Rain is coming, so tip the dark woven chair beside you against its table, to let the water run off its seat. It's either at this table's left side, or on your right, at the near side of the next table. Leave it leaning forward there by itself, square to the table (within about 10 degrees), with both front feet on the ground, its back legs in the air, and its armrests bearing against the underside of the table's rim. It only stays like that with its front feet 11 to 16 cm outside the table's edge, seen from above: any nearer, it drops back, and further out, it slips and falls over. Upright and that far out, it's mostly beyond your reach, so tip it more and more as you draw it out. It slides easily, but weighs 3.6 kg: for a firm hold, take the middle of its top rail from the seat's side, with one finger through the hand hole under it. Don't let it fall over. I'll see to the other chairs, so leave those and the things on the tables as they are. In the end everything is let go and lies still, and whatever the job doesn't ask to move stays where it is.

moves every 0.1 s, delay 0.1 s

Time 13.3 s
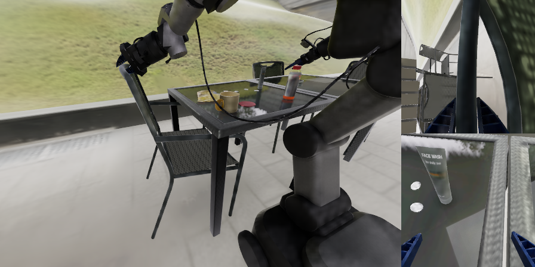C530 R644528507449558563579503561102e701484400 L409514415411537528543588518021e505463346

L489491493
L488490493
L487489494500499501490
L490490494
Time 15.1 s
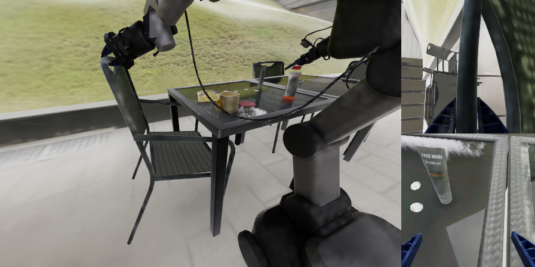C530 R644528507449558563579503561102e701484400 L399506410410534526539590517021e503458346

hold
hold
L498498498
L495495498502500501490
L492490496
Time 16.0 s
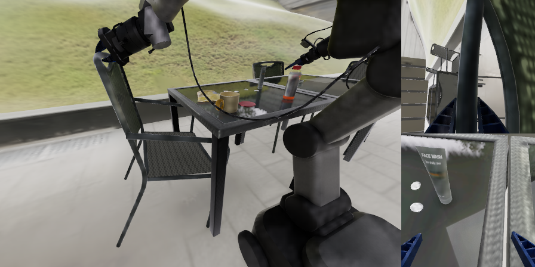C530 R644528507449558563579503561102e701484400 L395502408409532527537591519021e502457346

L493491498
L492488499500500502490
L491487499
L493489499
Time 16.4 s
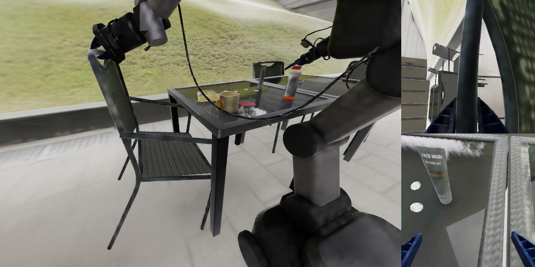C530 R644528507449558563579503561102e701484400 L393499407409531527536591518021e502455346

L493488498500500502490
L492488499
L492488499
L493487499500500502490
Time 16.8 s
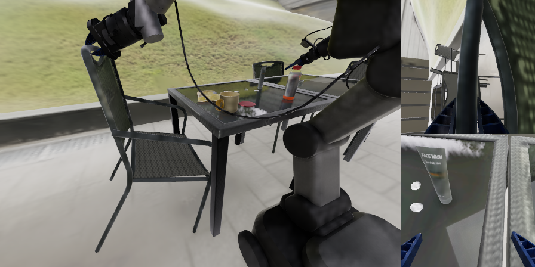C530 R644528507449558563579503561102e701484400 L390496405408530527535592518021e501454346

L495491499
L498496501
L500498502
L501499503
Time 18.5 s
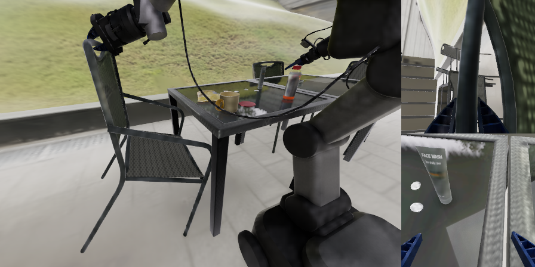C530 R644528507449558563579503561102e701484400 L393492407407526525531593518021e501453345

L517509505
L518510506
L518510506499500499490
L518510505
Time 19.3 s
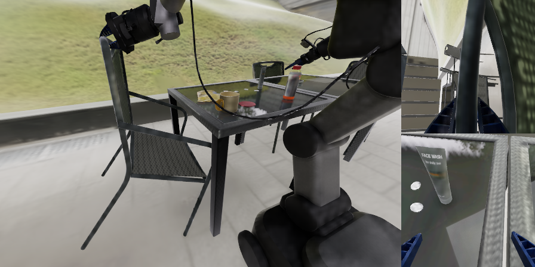C530 R644528507449558563579503561102e701484400 L403490412406524525528594517021e502454342

L518512505498501499490
L518512505
L519512505
L519513505
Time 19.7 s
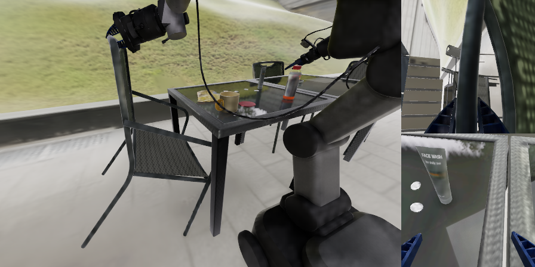C530 R644528507449558563579503561102e701484400 L407489413406523524527595516021e502454341

L518513505
L518513505
L519513505498501499490
L519514506
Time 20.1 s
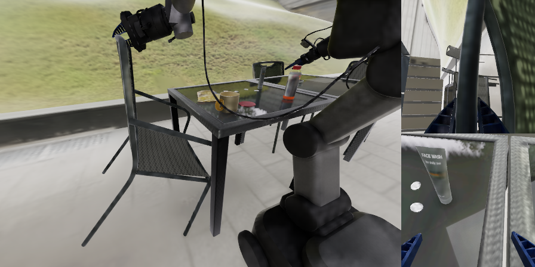C530 R644528507449558563579503561102e701484400 L412488416406523524527595516021e502455341

L519514506498501498490
L520514506498501498490
L520514506498501498490
L519515505498501498490
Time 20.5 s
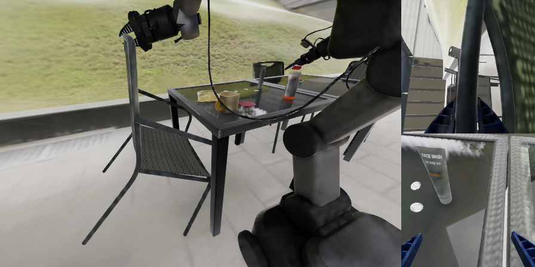C530 R644528507449558563579503561102e701484400 L419487418405521524525596515021e503456341

L519515505498501498490
L519515506498501497490
L519515506498501497490
L520514506498501498490
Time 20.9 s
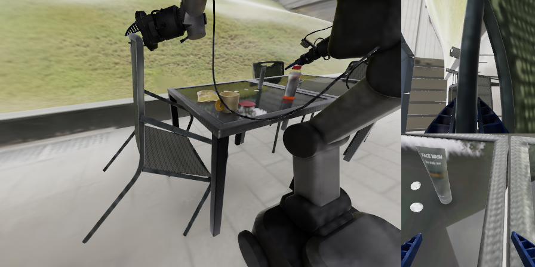C530 R644528507449558563579503561102e701484400 L424487420405520524524596514021e504458342

L520514506498501498490
L520514506498501498490
L519514506498501498490
L519513506498501497490
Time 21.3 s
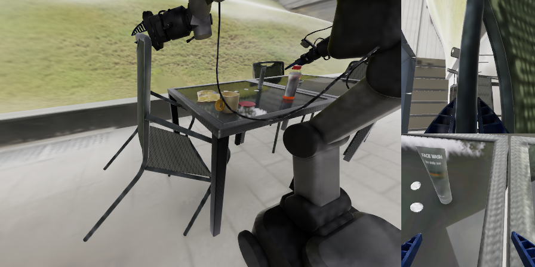C530 R644528507449558563579503561102e701484400 L429486422405520524523596513021e504460343

L519513506498501497490
L519512506
L519511506
L517510505498501499490
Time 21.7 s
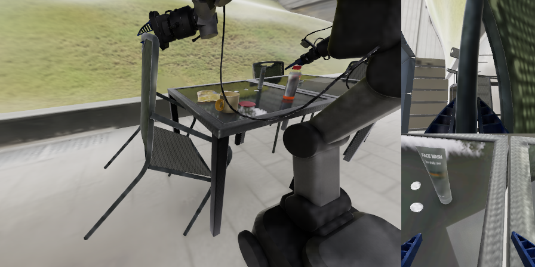C530 R644528507449558563579503561102e701484400 L435486424405520524524596513021e505461344

L516510505
L516510505
L516509505
L514509504
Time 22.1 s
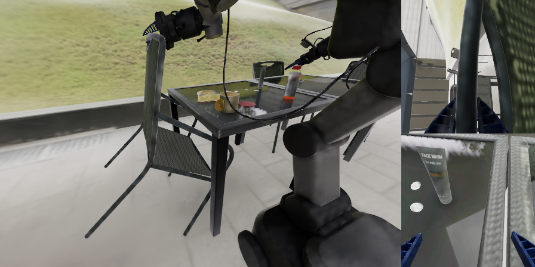C530 R644528507449558563579503561102e701484400 L439486426405520524523596512021e506463346

L513509504
L513509504498501499490
L512509504
L511509503
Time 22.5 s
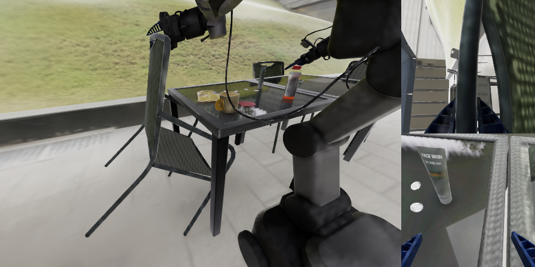C530 R644528507449558563579503561102e701484400 L443486427405520524523596512021e506464347

L511509503
L511510503498501500490
L510510503
L510510503
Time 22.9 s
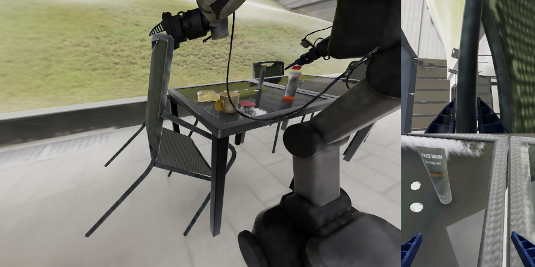C530 R644528507449558563579503561102e701484400 L445486428405519523522597512021e507465348

L510510504
L510510504
L511510504
L512510505
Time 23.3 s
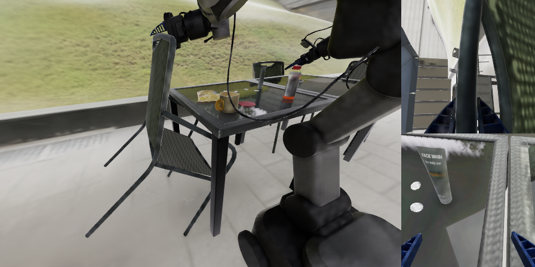C530 R644528507449558563579503561102e701484400 L446486428404519523522597512021e507466349

L511510505
L511510505
L512510505e507511502
L512510505e508511501
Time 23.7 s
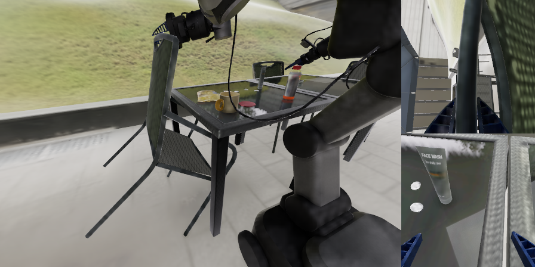C530 R644528507449558563579503561102e701484400 L448486429404519523522597511021e508467350

L509510504
L507510503
L507510502
L507510502
L507510502
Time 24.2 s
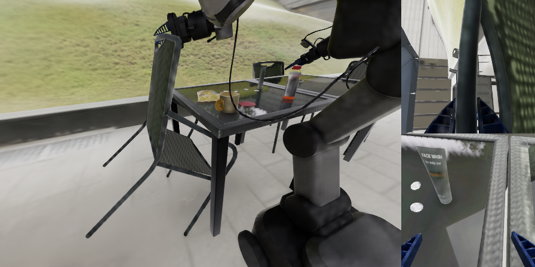C530 R644528507449558563579503561102e701484400 L449486430405519523522597511021e509469350

L505510502
L504509501
L503509501
L503508501
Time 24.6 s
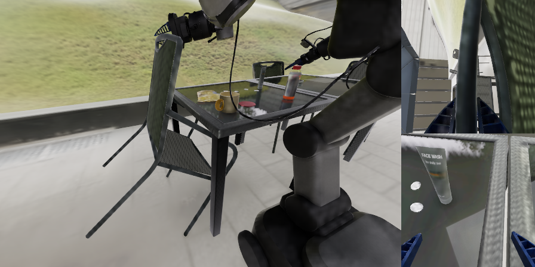C530 R644528507449558563579503561102e701484400 L450486430405518524522597512021e509469350

L503508501
L503508501
L503508501
L503508501
L503508501
L503508501
L503508501
L503508501
L503508501498501499526
L503508501498501499526
L502506498499500499520
L498501497
L498500498
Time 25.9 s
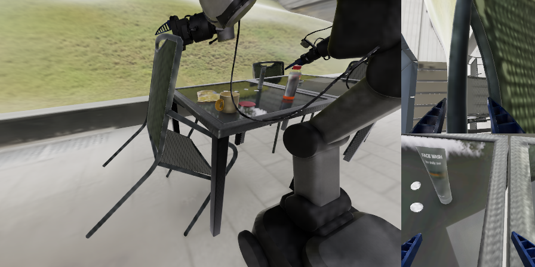C530 R644528507449558563579503561102e701484400 L451489431405520525523597509045e510470350

L499499498
hold
L505498498
L511496497
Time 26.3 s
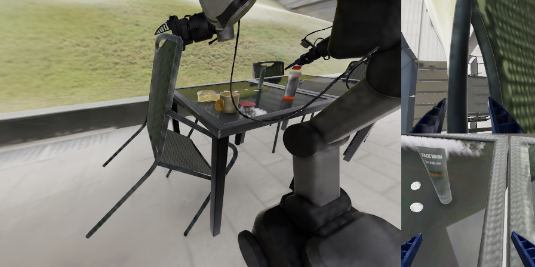C530 R644528507449558563579503561102e701484400 L451488430405520524523597510046e510470350

L514495497
L510497499
L510498499500501500500
L513498497500502500500e508509493
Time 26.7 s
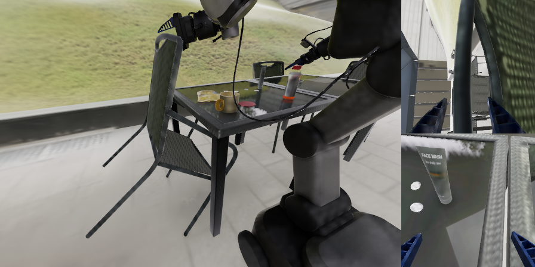C530 R644528507449558563579503561102e701484400 L455486429405520524523597510046e510470349

L514499497e510510491
L512499497501502500500
L511497498
L509498497500502500500
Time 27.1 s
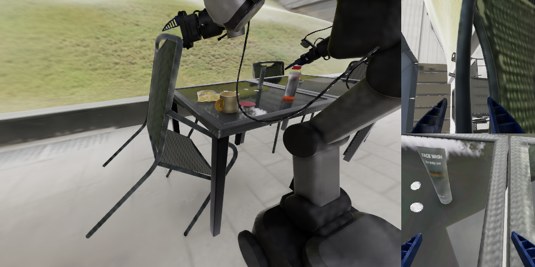C530 R644528507449558563579503561102e701484400 L460486428406519527523597510046e513473347

L508498498e508508494
L507497498e510510495
L507498498501501500500
L506497498
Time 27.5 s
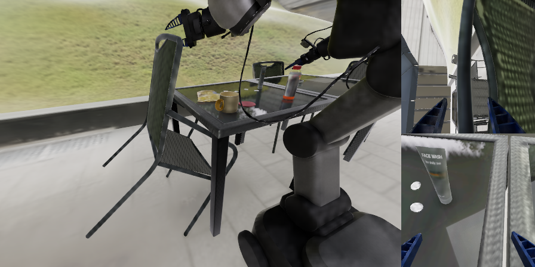C530 R644528507449558563579503561102e701484400 L463485427406519529523597509046e515475345

L506498499
L506497499500501500500e509508496
L506498500e511510495
L504499498
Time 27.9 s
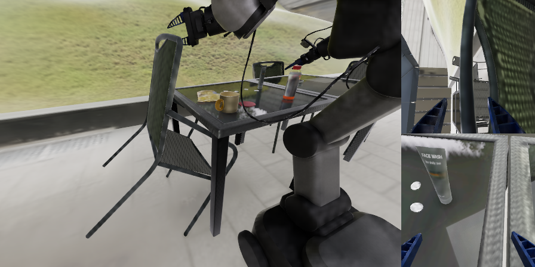C530 R644528507449558563579503561102e701484400 L466483427407519530523597509046e517476344

L504498499501501500500
L504497499
L504497499e509507496
L504497499e511509496
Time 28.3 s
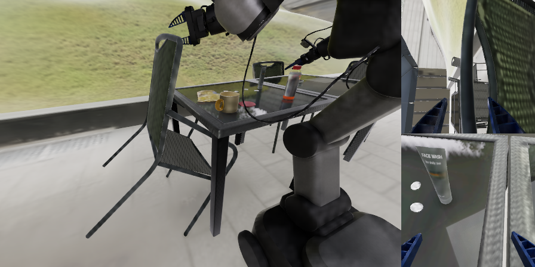C530 R644528507449558563579503561102e701484400 L467483426407519531523597510046e518478343

L505499499500501500500
L505498499
L504498499
L504498499e509506497
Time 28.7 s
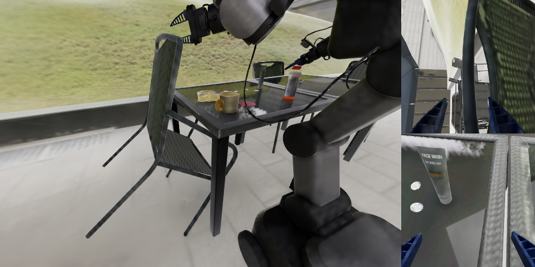C530 R644528507449558563579503561102e701484400 L469482426407519532523597510046e521480342

L503499499e509506497
hold
hold
hold
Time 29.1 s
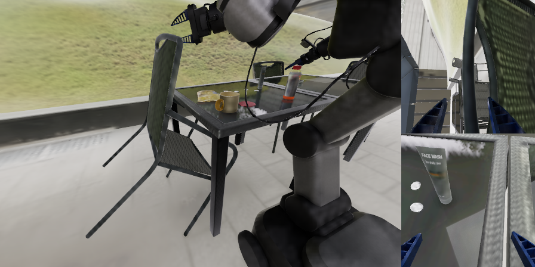C530 R644528507449558563579503561102e701484400 L470482426407519531523597509046e523481342

hold
hold
hold
hold
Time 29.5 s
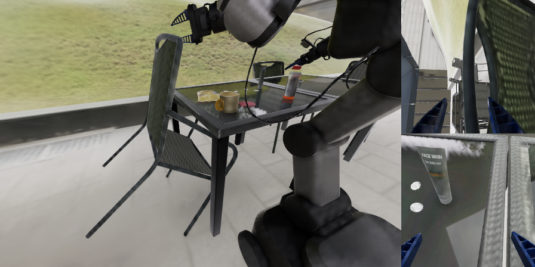C530 R644528507449558563579503561102e701484400 L470482426407519532523597509046e523481342

hold
hold
hold
hold
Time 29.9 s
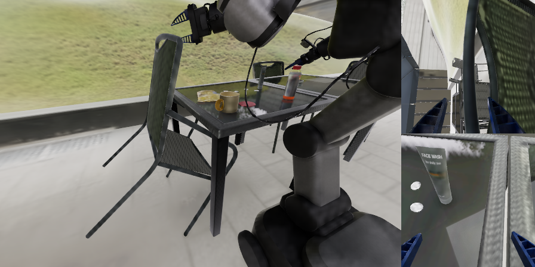C530 R644528507449558563579503561102e701484400 L470482426407519532523597509046e523481342

hold
hold
hold
hold
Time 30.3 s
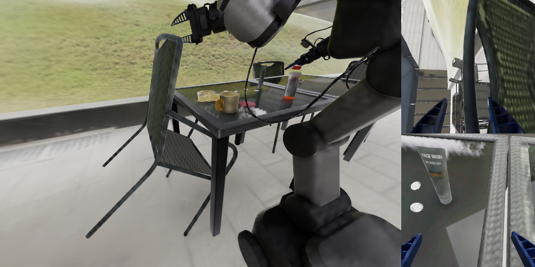C530 R644528507449558563579503561102e701484400 L470482426407519532523597509046e523481342

done
